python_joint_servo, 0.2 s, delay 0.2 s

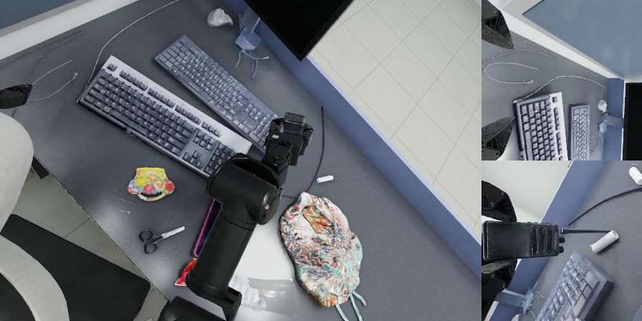R joints -18 -15 2 -106 -161 -53 -16, 651 -358 168, 90 -12 -42, -8 91 -42, 51. L joints 23 23 19 -157 62 73 32, 380 229 173, 81 -12 -58, -14 -99 0, 92. Camera 113 -159 848, 46 -15 -88, 39 -85 35
right.servo_j([-0.320, -0.261, 0.029, -1.857, -2.809, -0.932, -0.279])
right.gripper.move(0.051)
left.servo_j([0.395, 0.403, 0.340, -2.748, 1.087, 1.275, 0.555])
left.gripper.move(0.092)

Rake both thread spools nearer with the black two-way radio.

right.servo_j([-0.295, -0.256, 0.033, -1.898, -2.804, -0.949, -0.276])
right.gripper.move(0.010)
